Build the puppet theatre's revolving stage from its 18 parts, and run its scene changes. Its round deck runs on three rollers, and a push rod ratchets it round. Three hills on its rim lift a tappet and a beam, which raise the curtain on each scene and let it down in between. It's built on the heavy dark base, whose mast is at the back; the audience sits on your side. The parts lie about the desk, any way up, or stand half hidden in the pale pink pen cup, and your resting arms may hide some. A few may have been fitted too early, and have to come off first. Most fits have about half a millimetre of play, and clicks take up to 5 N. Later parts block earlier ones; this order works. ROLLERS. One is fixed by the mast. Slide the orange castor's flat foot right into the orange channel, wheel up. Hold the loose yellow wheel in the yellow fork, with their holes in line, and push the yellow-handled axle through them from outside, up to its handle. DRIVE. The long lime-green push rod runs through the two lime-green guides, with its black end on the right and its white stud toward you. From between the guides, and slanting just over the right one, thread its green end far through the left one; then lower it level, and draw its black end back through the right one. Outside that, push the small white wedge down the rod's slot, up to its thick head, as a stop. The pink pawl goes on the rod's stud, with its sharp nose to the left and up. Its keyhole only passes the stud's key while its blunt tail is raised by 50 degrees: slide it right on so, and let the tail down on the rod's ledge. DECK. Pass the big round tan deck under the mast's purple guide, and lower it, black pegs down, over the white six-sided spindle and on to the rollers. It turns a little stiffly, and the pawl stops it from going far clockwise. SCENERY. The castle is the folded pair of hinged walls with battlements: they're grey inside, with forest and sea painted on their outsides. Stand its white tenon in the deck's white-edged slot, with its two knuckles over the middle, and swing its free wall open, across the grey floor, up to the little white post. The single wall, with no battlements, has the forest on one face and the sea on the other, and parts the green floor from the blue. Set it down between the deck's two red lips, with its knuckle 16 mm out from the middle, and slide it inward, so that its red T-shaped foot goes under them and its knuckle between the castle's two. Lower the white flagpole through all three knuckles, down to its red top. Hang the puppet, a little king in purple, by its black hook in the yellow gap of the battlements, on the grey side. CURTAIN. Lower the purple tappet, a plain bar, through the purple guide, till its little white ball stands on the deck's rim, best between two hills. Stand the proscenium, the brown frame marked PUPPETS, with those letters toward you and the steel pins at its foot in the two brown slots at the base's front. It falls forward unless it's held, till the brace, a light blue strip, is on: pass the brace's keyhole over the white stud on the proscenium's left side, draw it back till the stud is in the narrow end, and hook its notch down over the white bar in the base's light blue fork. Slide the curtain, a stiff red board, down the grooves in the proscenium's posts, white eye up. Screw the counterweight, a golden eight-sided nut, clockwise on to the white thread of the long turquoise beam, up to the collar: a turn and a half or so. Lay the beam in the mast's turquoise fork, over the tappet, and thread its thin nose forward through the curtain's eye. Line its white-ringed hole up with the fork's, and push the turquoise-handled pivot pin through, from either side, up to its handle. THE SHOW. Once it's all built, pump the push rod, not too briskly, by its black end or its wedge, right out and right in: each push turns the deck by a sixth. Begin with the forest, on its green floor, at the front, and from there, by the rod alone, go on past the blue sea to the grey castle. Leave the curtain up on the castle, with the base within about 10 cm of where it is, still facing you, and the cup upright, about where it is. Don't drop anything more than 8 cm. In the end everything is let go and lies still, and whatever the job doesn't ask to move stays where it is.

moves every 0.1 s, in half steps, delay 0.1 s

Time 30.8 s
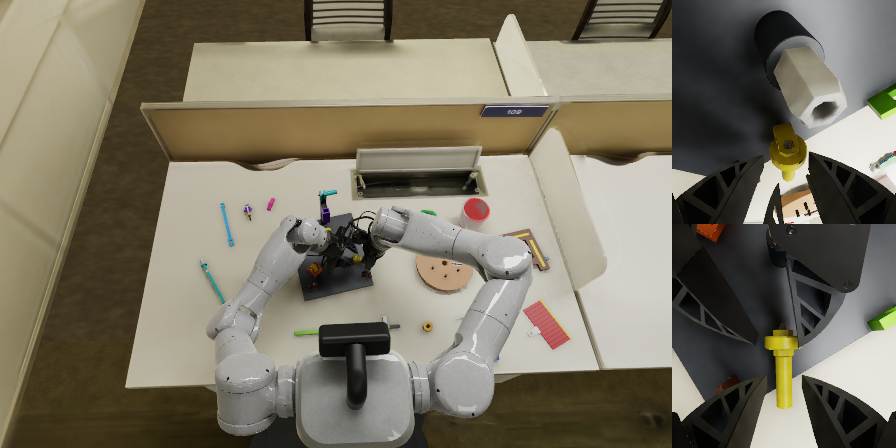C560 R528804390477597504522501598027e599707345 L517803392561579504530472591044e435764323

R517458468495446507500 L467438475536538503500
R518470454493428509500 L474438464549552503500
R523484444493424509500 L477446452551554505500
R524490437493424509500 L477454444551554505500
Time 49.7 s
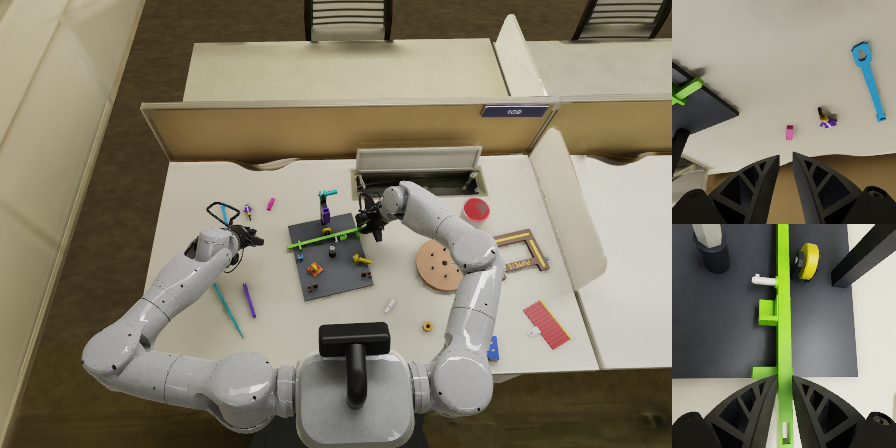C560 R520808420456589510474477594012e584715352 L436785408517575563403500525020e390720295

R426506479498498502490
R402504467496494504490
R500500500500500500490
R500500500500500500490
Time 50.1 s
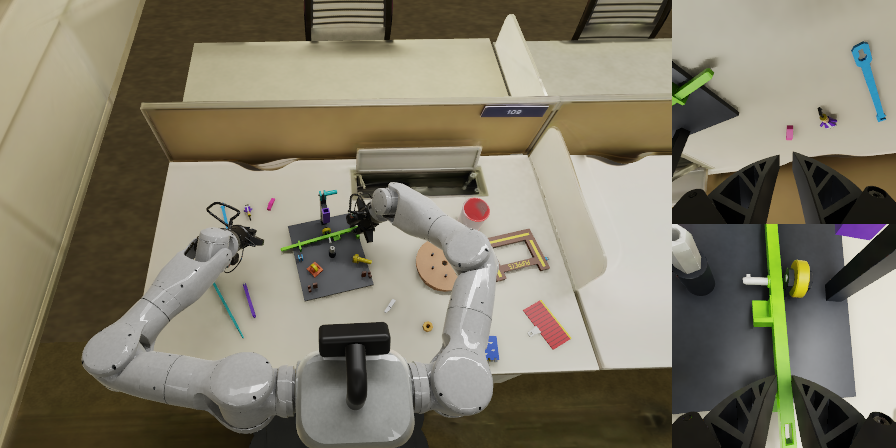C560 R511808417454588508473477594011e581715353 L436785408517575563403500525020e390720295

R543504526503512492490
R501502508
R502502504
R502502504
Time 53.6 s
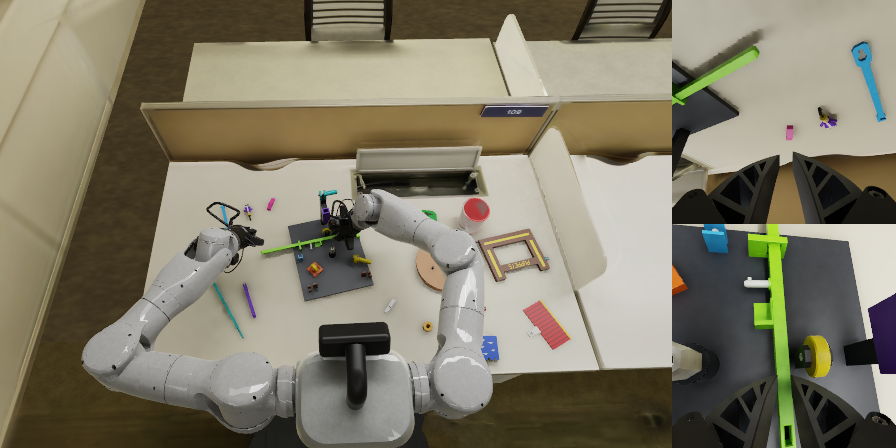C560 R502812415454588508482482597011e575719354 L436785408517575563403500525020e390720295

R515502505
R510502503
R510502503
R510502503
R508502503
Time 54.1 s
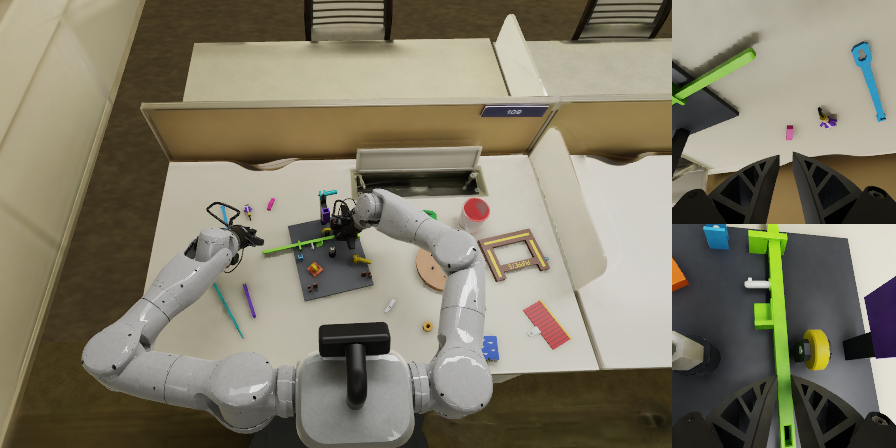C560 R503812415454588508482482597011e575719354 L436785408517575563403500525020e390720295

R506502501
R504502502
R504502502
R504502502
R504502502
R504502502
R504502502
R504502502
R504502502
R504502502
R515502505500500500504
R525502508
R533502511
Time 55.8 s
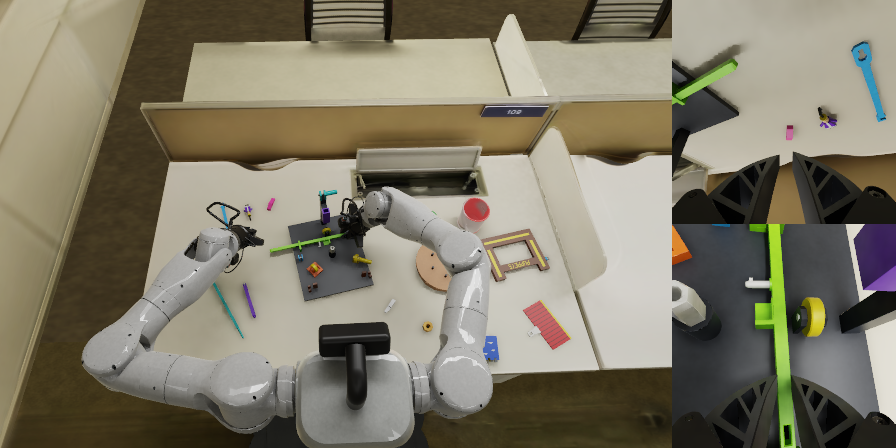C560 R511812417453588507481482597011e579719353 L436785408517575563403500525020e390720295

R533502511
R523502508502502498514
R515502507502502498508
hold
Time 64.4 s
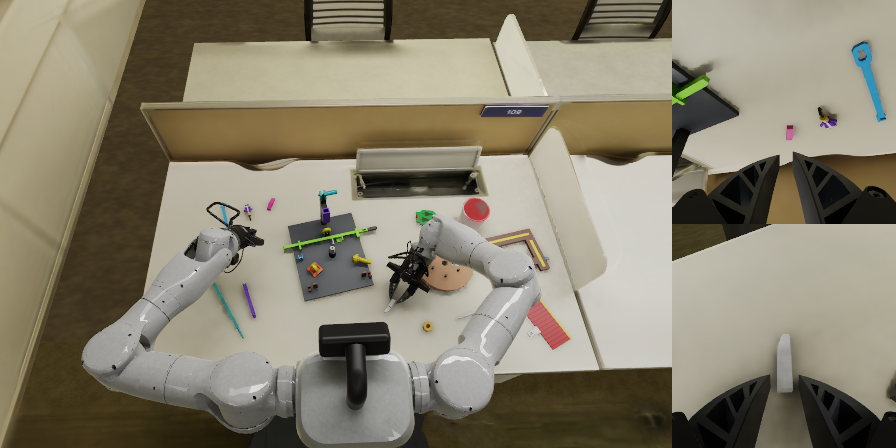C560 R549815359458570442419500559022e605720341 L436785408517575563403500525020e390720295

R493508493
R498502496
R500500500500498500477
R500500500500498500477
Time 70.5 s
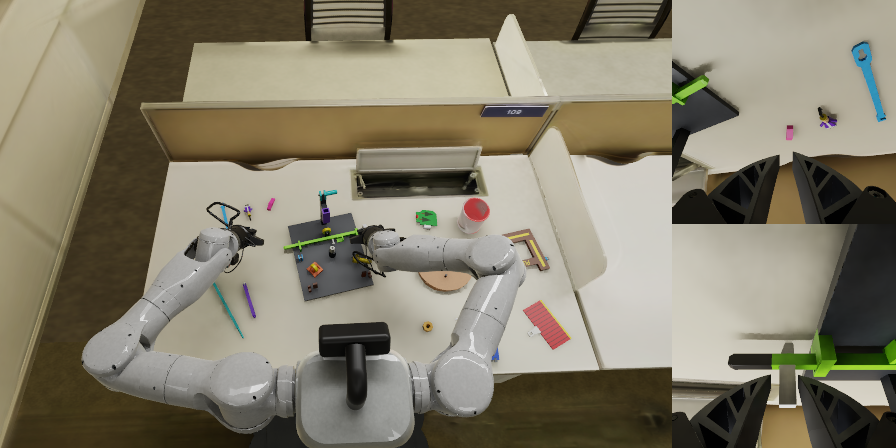C560 R530807423482572567403500474022e595712347 L436785408517575563403500525020e390720295

R539496512
R540496514
R537496512
R523496508
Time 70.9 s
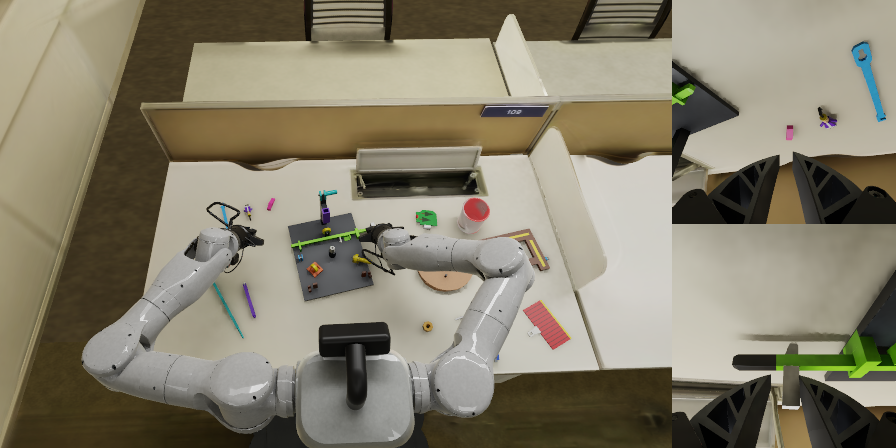C560 R536807425482572567403500474022e598711345 L436785408517575563403500525020e390720295

R511496505
R500496504
R500496504
R500496502
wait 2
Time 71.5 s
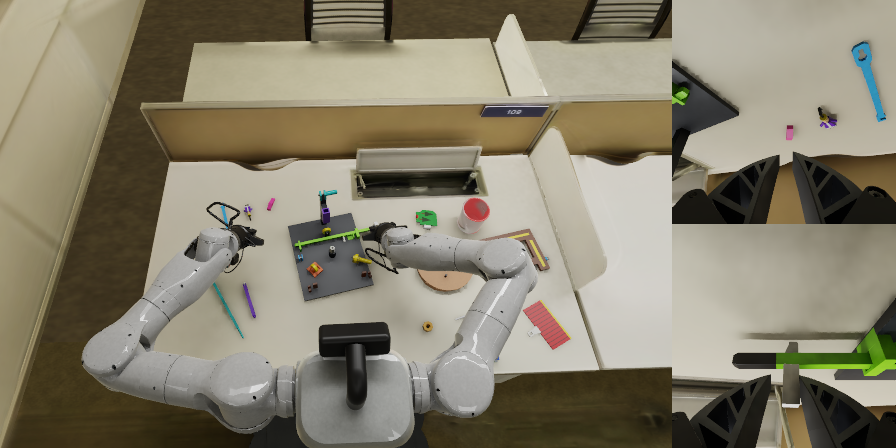C560 R538806425483572567403501474022e600710344 L436785408517575563403500525020e390720296

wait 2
R503488490 L504510516
R506478479 L505520532
R509466469500500500508 L514540559498502500505
R510458461500500498508 L518554581498502500505
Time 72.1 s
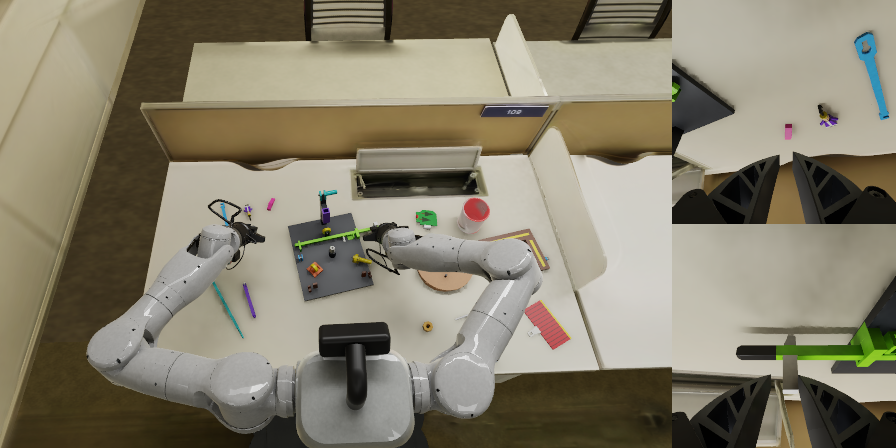C560 R539802422483572567403500474024e603708342 L436788415517575564403500525022e393723303

R510450461500500500505 L526566598500500500508
R508450463 L526572606500500500506
R509464473 L527568594498502498505
R506476481 L524556582
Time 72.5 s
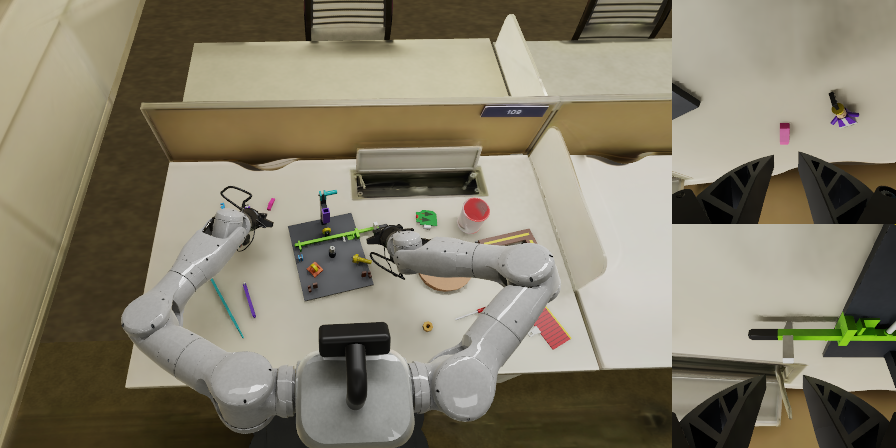C560 R540792415482572567403500474029e608703337 L440802435517576563403501526030e402730319

R505490489 L516536561e555530551
R502498496 L512524543e542522536
L506516520
L503506506
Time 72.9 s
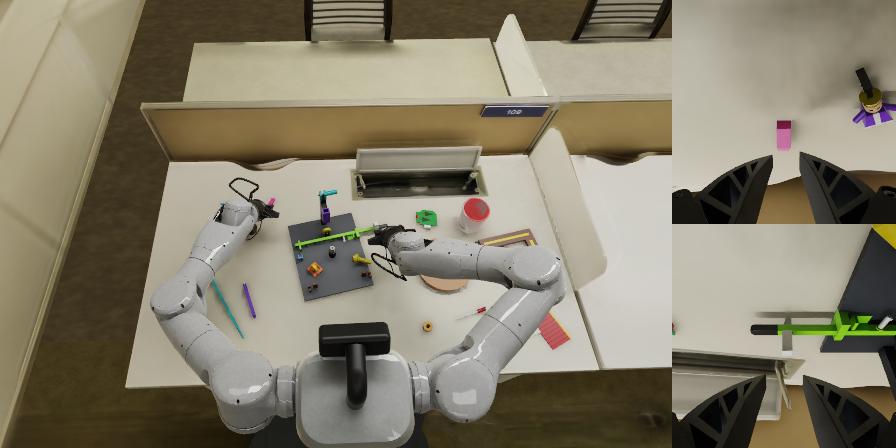C560 R541791414482572567403500474029e610702336 L443807444518576563403501526031e411734328

hold
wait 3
L505512510500500502495
L508526521500502502495
L512532525500502500494
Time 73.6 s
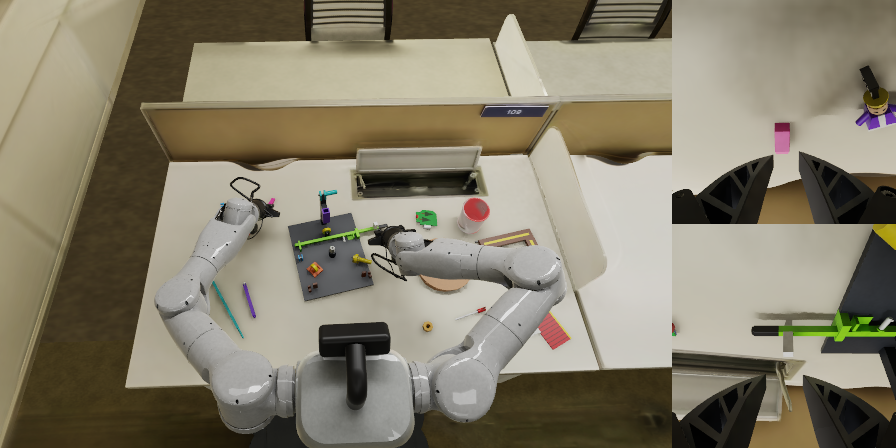C560 R541791414483572567403500474029e610702336 L443810446517576563404500527027e414735330

L508530523
L508524519
L505522514
L503512506
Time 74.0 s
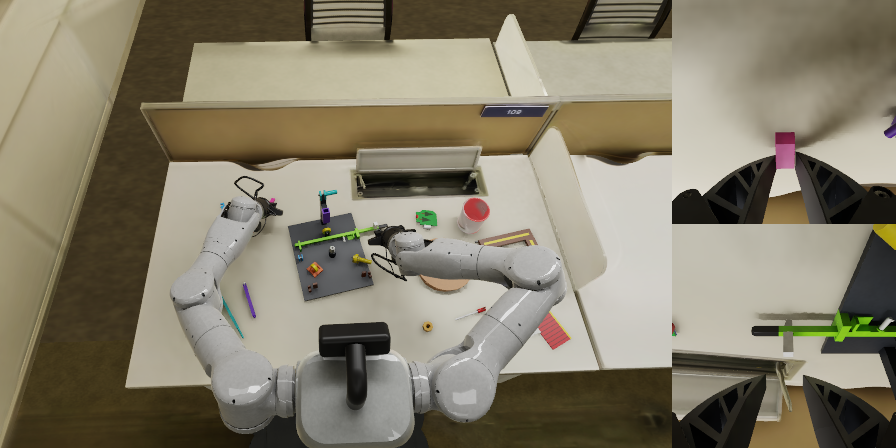C560 R541791414483572567403500474029e610702336 L444814451518575563404500527024e420737334

L502506500
L500504498500502500476
L500504498500502500476
L498504498500500500488
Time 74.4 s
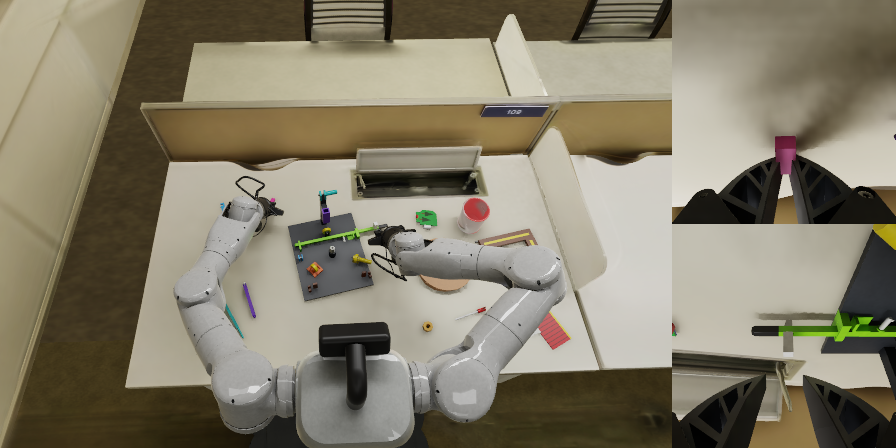C560 R541791414483572567403500474029e610702336 L445815451518575563404500527013e421738335

L500502498500500500487
L500502498500500500487
hold
hold
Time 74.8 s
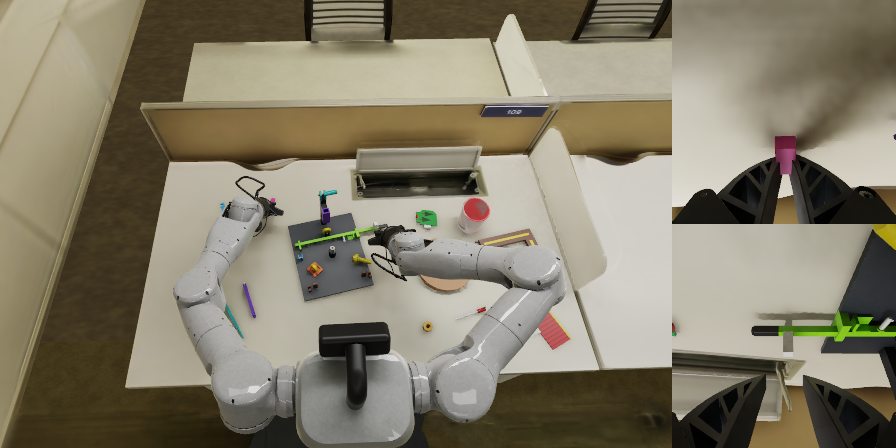C560 R541791414483572567403500474029e611702335 L445815451518575563404500527013e420737334

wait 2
R500498496504490502500 L500484498
R499496490507480505500 L500466498
R502490478509464511500 L511444485485492485490
R501484466513452515500 L521428470473484470490
R507482449514444517500 L538418454466478457490
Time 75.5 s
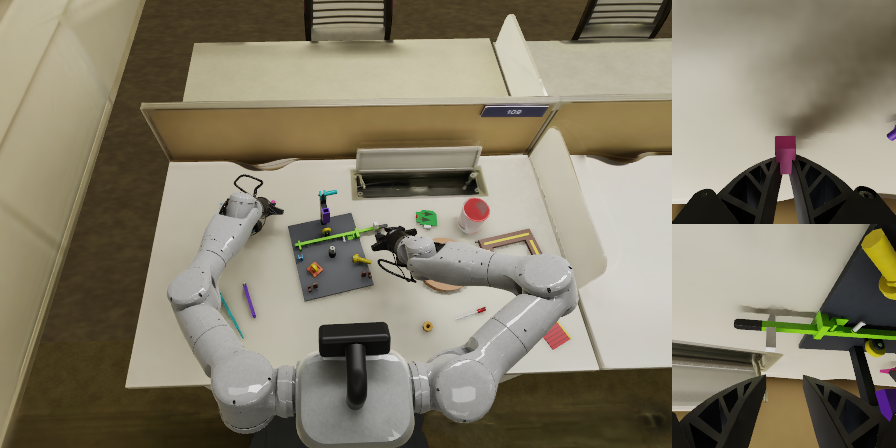C560 R539789409460565564414497449029e617703328 L447808445523581554403513521013e417735333

R504478439516438519500 L548424435457474450490
R506474437518438520500 L559430428455472450490
R506472433518438520500 L565438419455474452490
R506472433518438520500 L572444413455476452490e470480479
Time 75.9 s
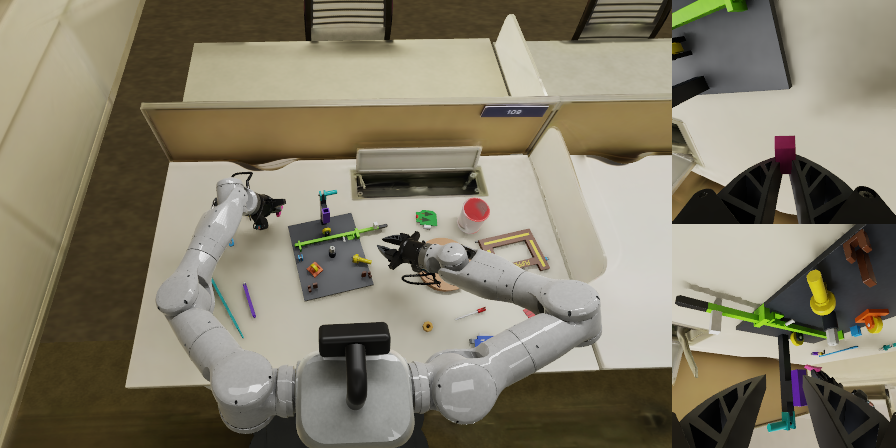C560 R536783393423549542449494414029e625705318 L459795430544584533413549492013e413733330

R504472435518436518500 L575446406453474450490e463476475
R502480440518436516500 L577448404451474452490
R499480446518436518500 L579452402451476452490
R498486460515444515500 L578462408456478456490
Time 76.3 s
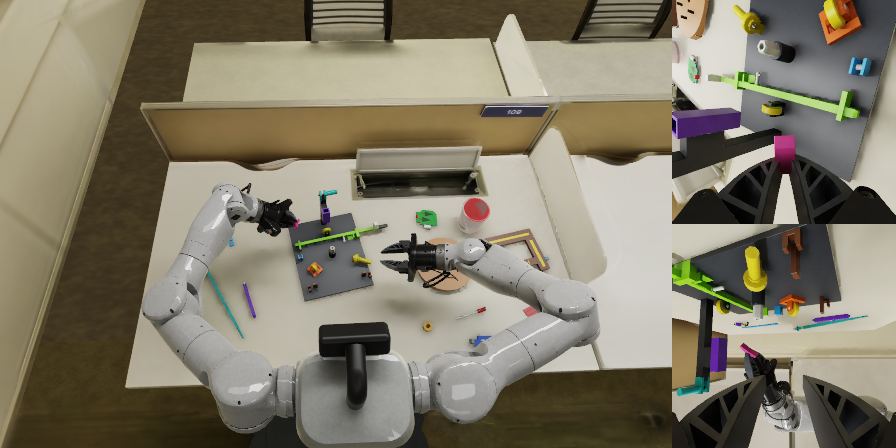C560 R536777379405531504496502400029e623707321 L476785411568572516439567457013e407732324

R499492474515454511500 L576472412458478458490
R499494486511466509500 L582474412458478456490
R499498494507476505500e482524524 L584474414456478456490
R500500498504488502500e495520507 L588480415453478454490e485540453
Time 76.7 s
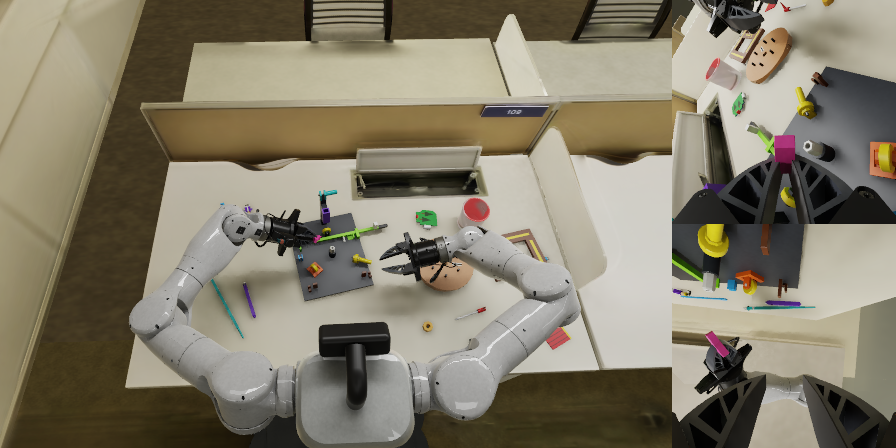C560 R535776374405525480523511403029e618710329 L493779393586550510472563428013e402735316

L591482419453476452490e491546451
L593488423449474451490
L593492427449476451490
L583496442456480456490
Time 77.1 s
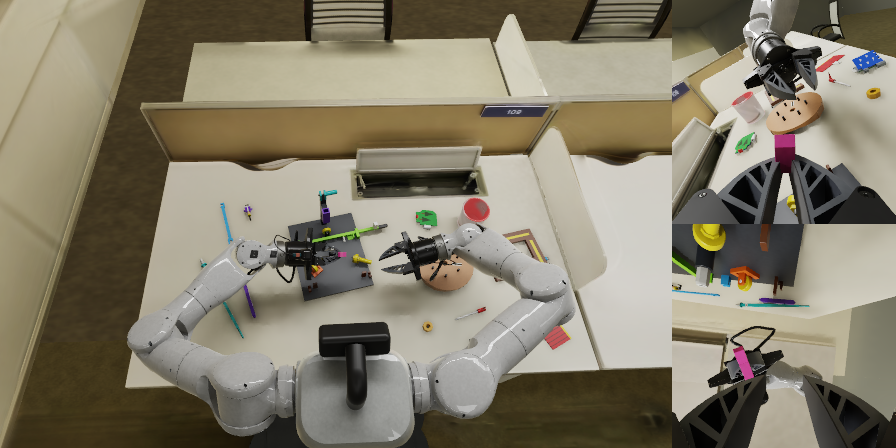C560 R535775374405525479524512404029e617712329 L512774379597520516507537408013e401743308

L572502451460482462490
Re505512493 L551502469471486473490
Re507514493 L538504474478492480490e516538482
L519500490489496489490e513526489
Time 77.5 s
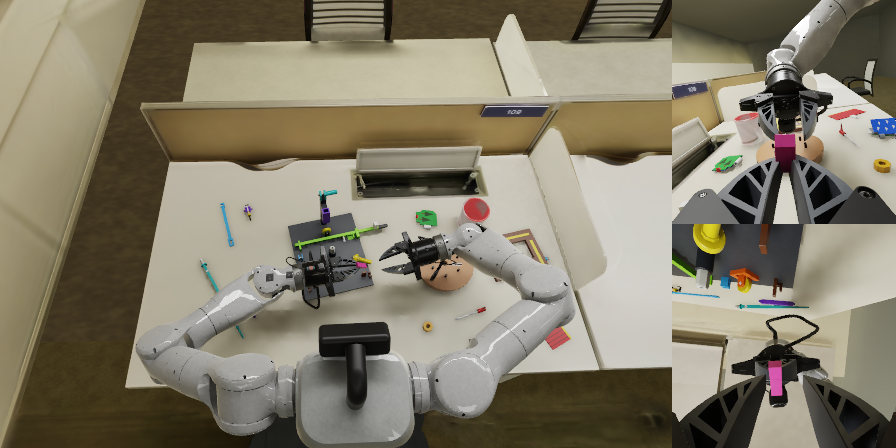C560 R535775374405525480524512404029e618713329 L523774372597503524523513404013e403749304

L510498495
L502496502
L502496502
L502496502
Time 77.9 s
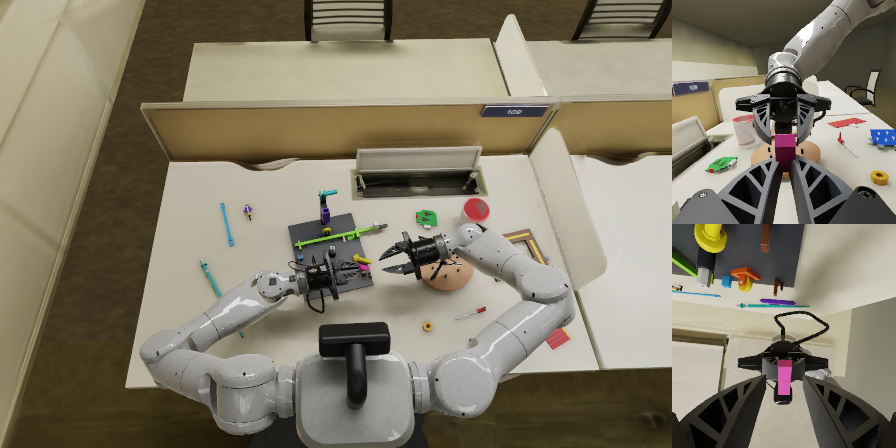C560 R535775374405525479524512404029e618713329 L524775371597502524524510403013e404752303

L502494502
L500496502
hold
hold
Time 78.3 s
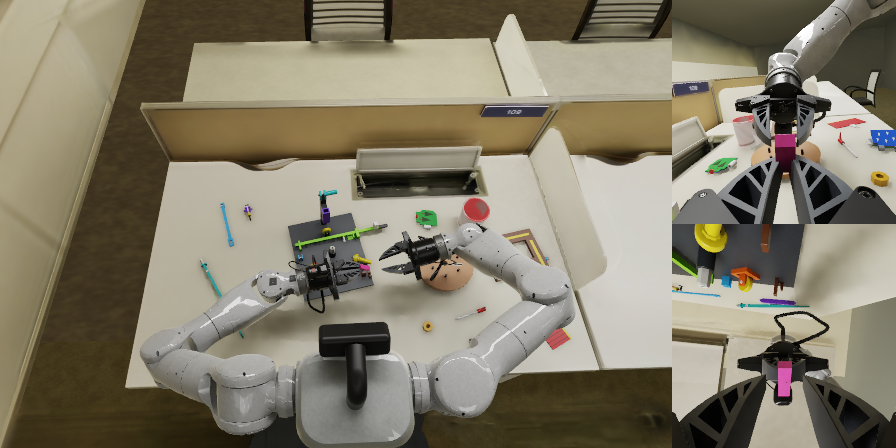C560 R535775374405525479524512404029e618713329 L524774372597502524524511403013e404752303

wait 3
R486504497498500502500
R469508493496502502500
R461508490
R460508486496498500500
R467508489496498500493
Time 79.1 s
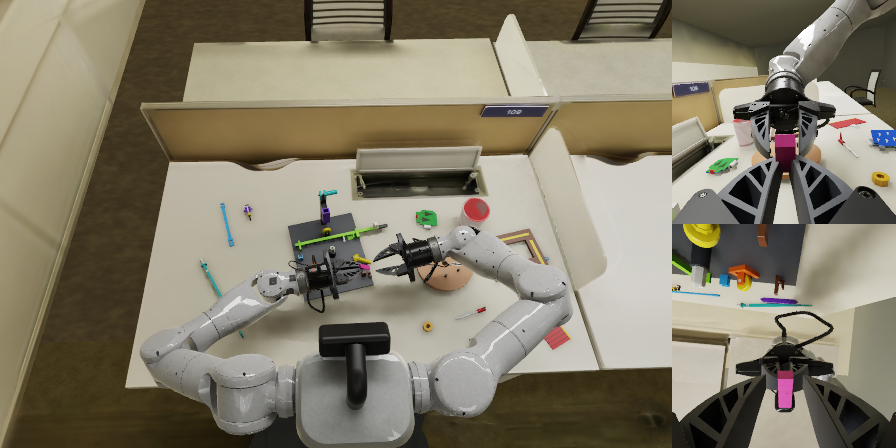C560 R529777373405524480523510403029e617714330 L524774372597502524524511403013e404752303

R473506493498500500493
R485504495
R493502495
R498500498500500500477
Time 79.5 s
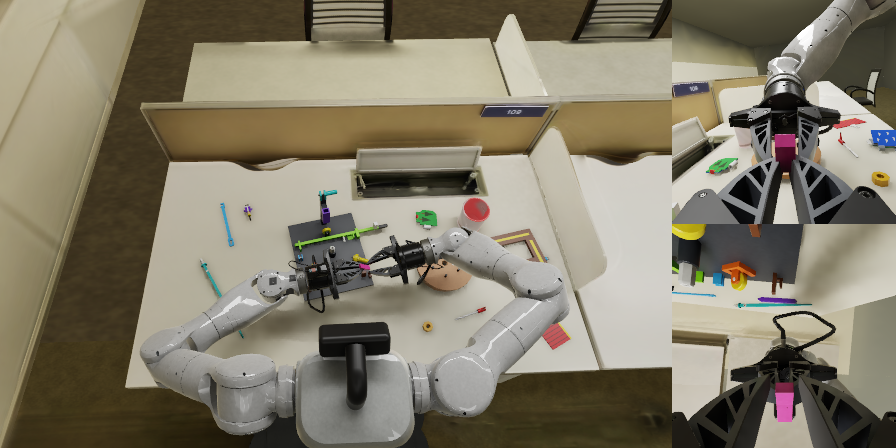C560 R526778372405524480523509403023e616714331 L524774372597502524524511403013e404752303

R498500498500500500477
R498500498500500500488
R498500498500500500488
R498500498500498500488
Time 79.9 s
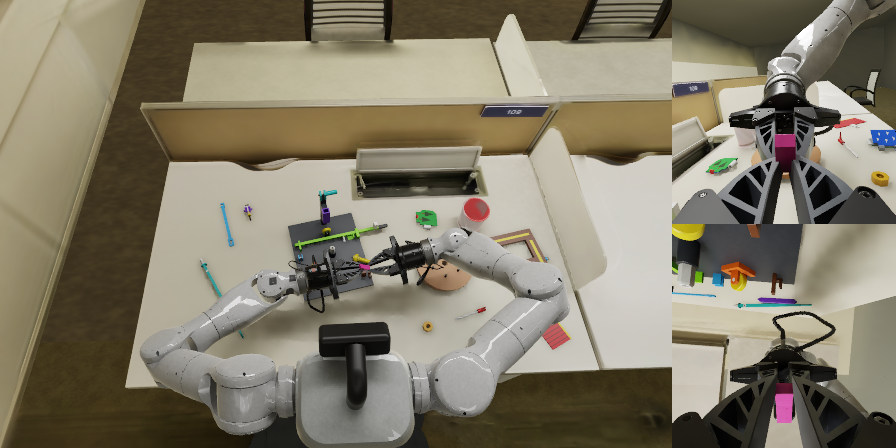C560 R526778372405524480523509403012e616714331 L524774372597502524524511403013e404752303

hold
hold
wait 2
L500500500502500500514
L500500500502500500512
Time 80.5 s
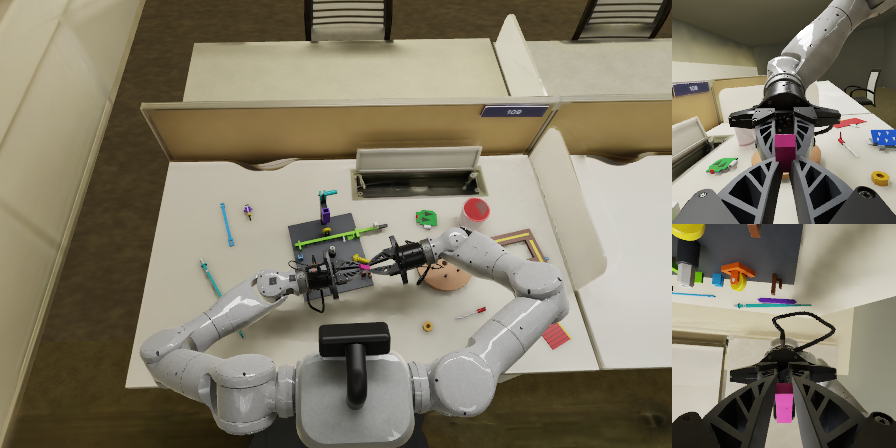C560 R526778372405524479523509403013e616714331 L524774372597502524524511403014e404752303

L500500500500500500509
hold
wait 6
L480500496
L459500490
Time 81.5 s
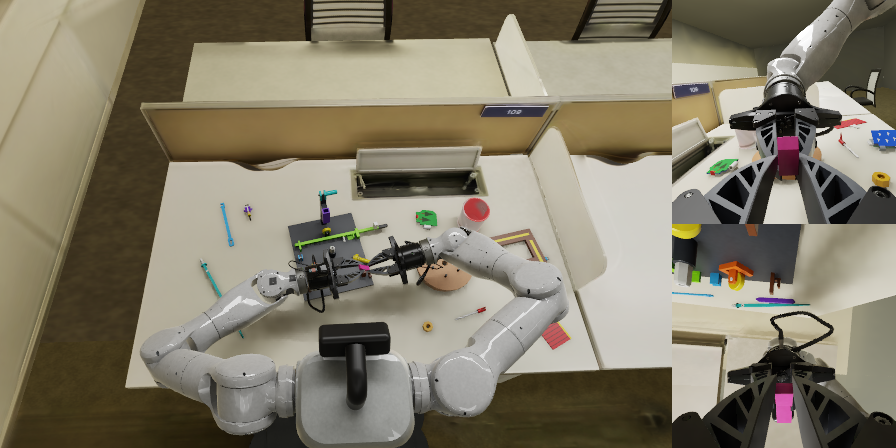C560 R525778372405524479524509403013e615714331 L523774371597501524523512403023e402750301

L430502487
L412502482
R499486508503502490490e511488487 L388502483
R497474514504502478490e514470483 L374500482
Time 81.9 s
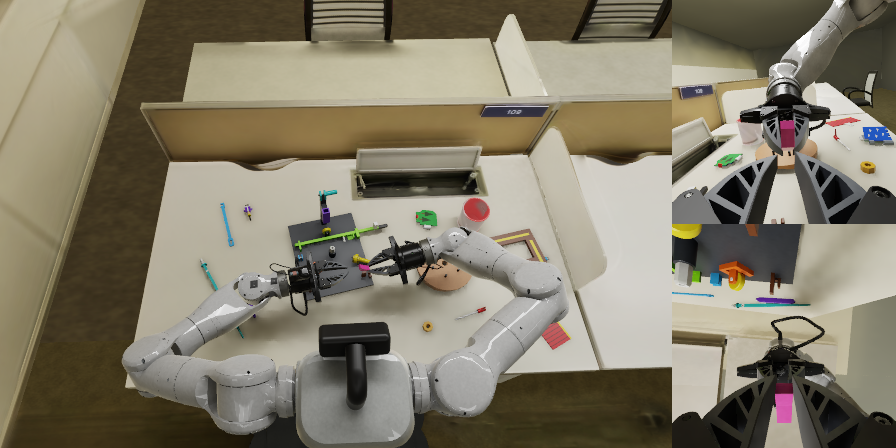C560 R526778372406528479524508403013e616712331 L506772367597500523523512403023e396742295

R489458531510502459490 L380502487e469446449
R484460544513500443490 L394502488e478456458
R476480561518500432490 L425504489
R473510573517500426490 L447508493
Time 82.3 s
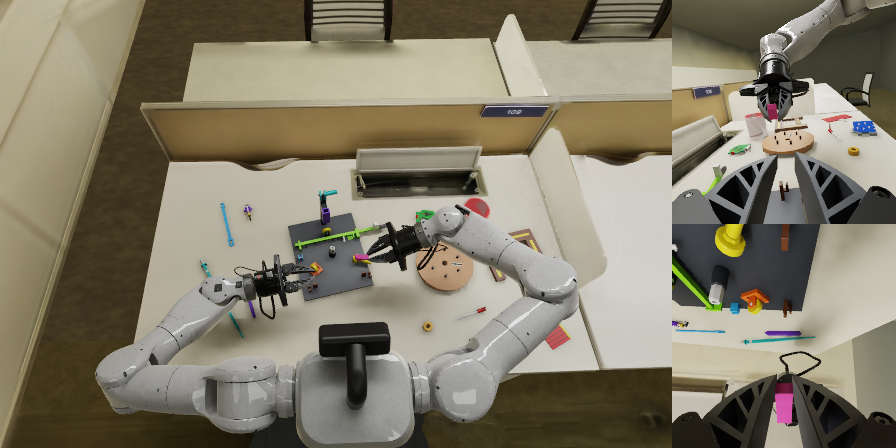C560 R524773382424563485524506403013e610700333 L485772365597501524523512403023e391733287

R471544577515498424490 L476502496
R472568585517500424490 L490502501
R475592575515500426490
R476606565513500430490
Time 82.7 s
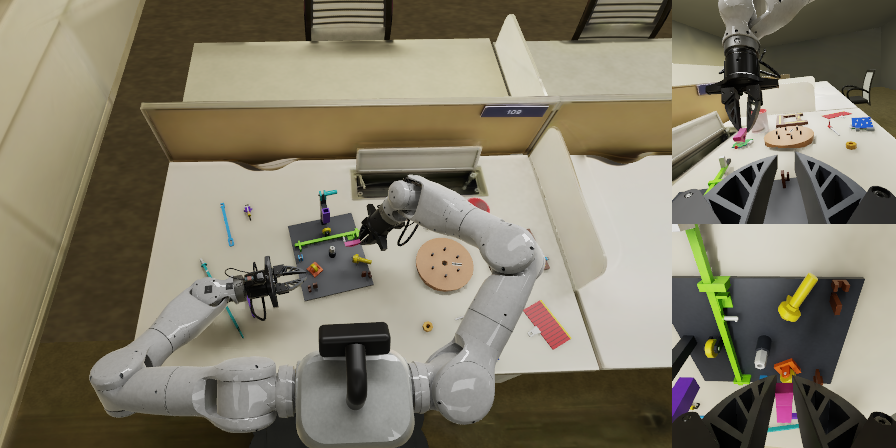C560 R519785399468594494525503403013e586692346 L482772364597502524523512403023e390731286

R481604548510500441490
R485592534509498451490
R492568521508498463490
R493550511505500473490
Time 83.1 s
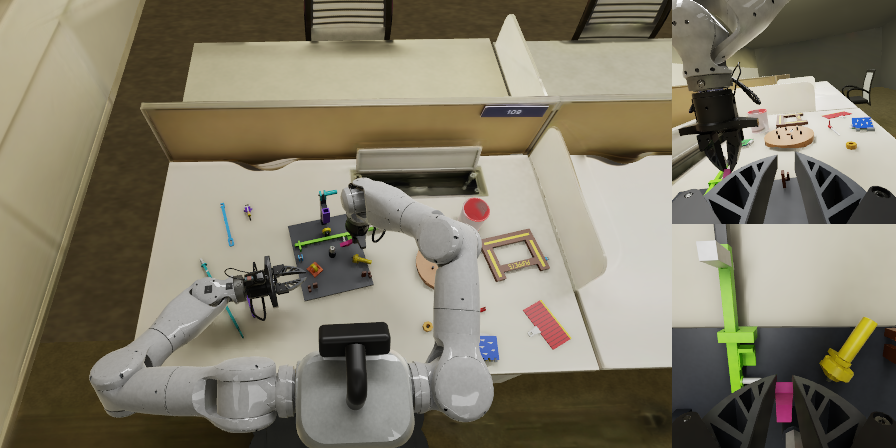C560 R516804406503600501525500403013e561698353 L482772365597502524524511403023e390731286

R499524508503500486490
R500508502
R504498504
hold
